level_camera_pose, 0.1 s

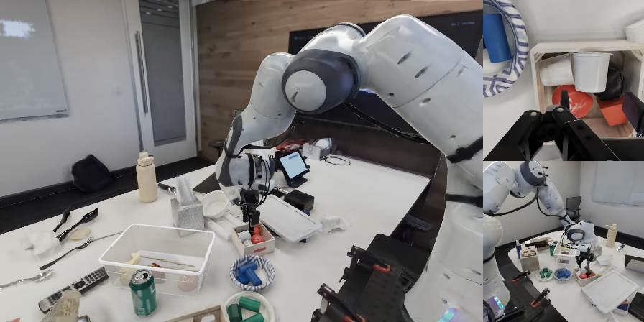R 43 552 790, 0 100 0, -35 0 94, 57. Camera 657, 1 35 94, 100 -3 0
R511638447500600500465500594057

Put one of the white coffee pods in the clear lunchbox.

R511638447500600500465500594056
